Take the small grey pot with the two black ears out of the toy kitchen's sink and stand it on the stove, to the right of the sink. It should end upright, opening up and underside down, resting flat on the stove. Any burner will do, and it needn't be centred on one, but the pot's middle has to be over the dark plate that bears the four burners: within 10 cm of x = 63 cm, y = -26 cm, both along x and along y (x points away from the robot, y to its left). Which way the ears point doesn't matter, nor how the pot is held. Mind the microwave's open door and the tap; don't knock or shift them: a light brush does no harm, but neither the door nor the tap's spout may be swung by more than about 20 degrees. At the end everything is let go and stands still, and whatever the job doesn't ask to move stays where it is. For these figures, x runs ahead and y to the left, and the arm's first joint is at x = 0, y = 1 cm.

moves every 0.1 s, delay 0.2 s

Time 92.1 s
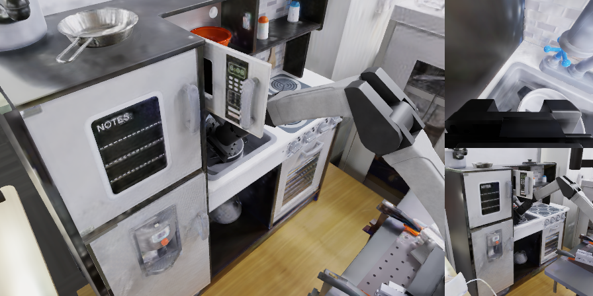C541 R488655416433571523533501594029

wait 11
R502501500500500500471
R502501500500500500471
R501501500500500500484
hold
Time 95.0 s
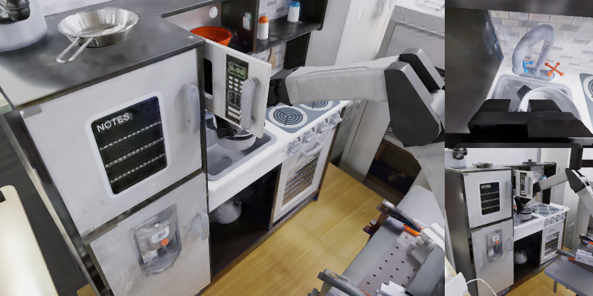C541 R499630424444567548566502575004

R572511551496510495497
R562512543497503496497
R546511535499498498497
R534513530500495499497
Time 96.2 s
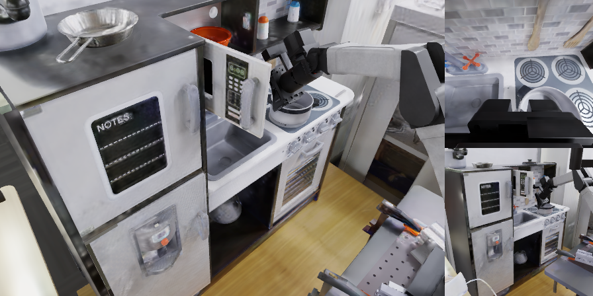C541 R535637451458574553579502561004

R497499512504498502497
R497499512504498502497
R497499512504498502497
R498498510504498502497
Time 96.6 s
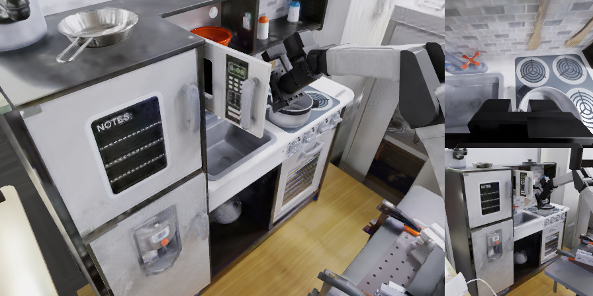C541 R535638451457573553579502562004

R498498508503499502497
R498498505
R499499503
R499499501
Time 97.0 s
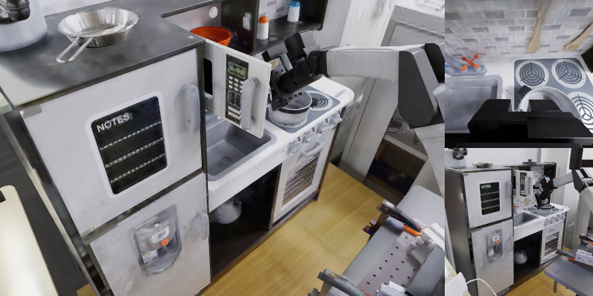C541 R535638454455571555578501563004

hold
hold
R500499500500500500528
R500499500500500500528
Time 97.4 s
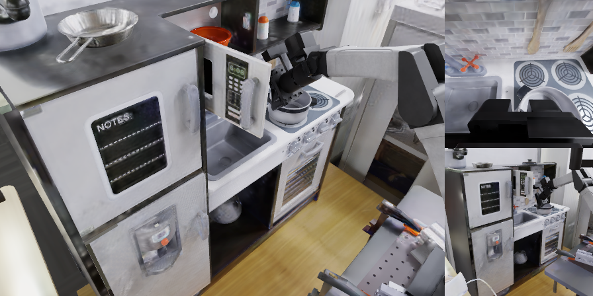C541 R534638454455570555578501563004

R500499499500500500524
hold
hold
hold
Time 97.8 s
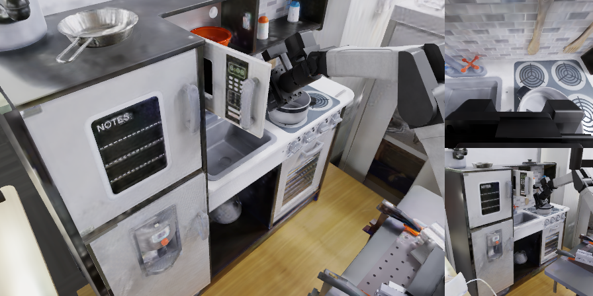C541 R534637454455570555578501563032

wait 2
R501493499
R501486499
R501472498
R503461496
R511458484499500500500
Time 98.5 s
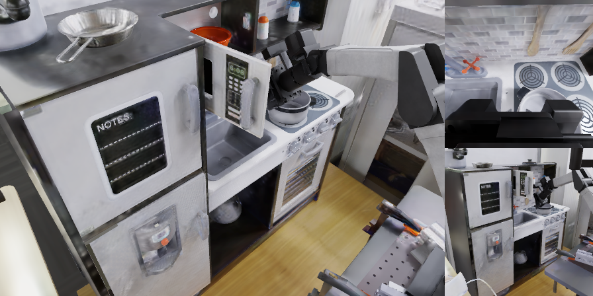C541 R534634455454569556578501563032

R520459473
R529464461498500499500
R532462458
R527465464
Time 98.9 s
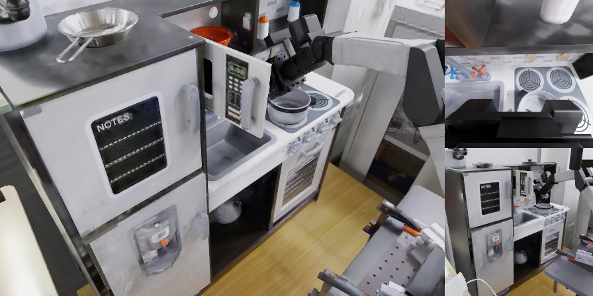C541 R537626452454569556578501563032

R520470472
R512480481
R508489486
R505493489
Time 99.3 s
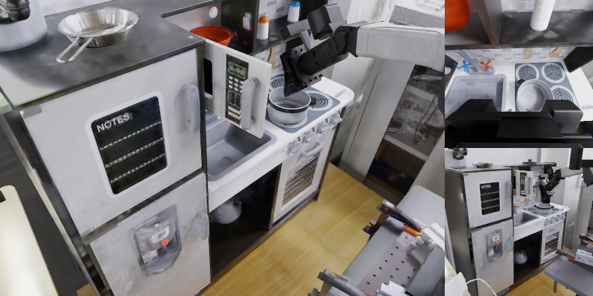C541 R543618444454568557578500563032

R505493489
R505493490
R505491492
R503491494
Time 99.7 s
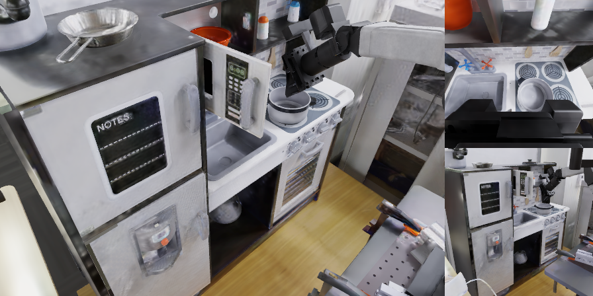C541 R544618443454569556578501563032

R502494496
R502500497
R501505498
R501506499
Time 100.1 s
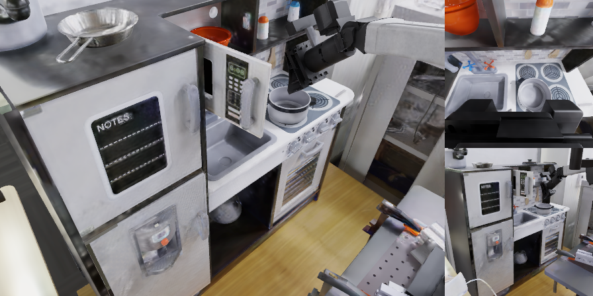C541 R544614442453567557578500563032

R500504500
R500503501
R499503502
R499502502
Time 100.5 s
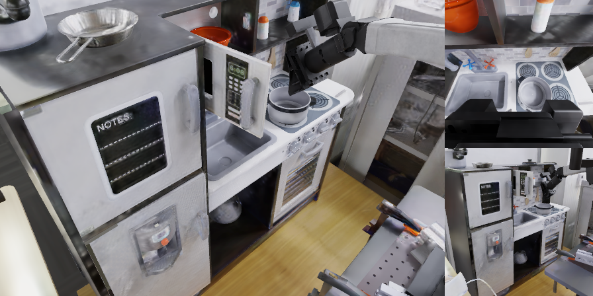C541 R545615441454569556578501563032

R499503502
R499502502
R499502502
R499502501
R499502501
R500502501
R499502501
R499502501
R499502501
R499502501
R500502501
R499502501
R500502501
R499502501
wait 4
R500498501
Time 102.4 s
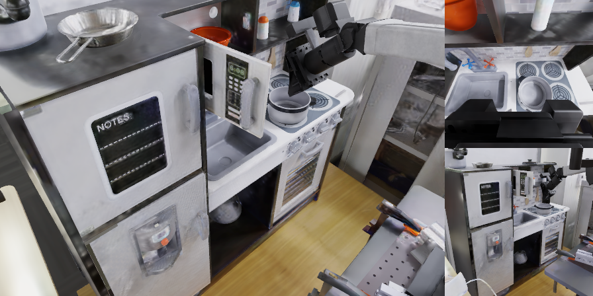C541 R545616441454569556578501563032

hold
hold
hold
hold
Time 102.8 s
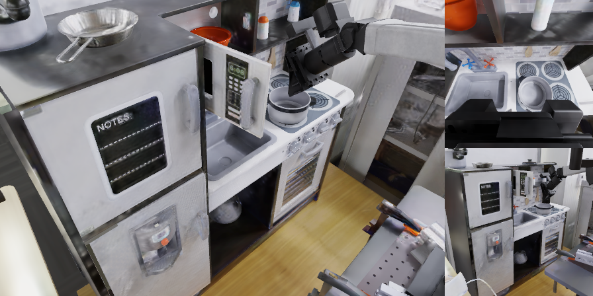C541 R545616441454569556578501563032

done
